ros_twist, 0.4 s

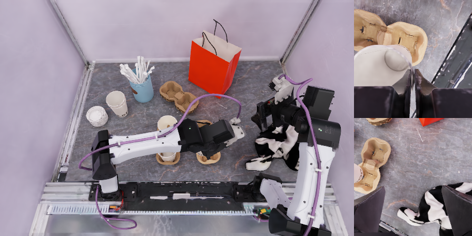R 218 -274 303, 72 40 -56, 50 -87 1, 85. L 131 -103 185, 31 -46 -83, -91 -41 -10, 5. Camera -172 4 953, 49 3 -87, 1 -100 -3

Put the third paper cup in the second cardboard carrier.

right_twist: {linear: {x: 0.000, y: 0.000, z: 0.000}, angular: {x: 0.00, y: 0.00, z: 0.00}}
right_gripper: {position: 0.086}
left_twist: {linear: {x: -0.013, y: -0.036, z: -0.034}, angular: {x: 0.00, y: 0.00, z: -0.05}}
left_gripper: {position: 0.002}
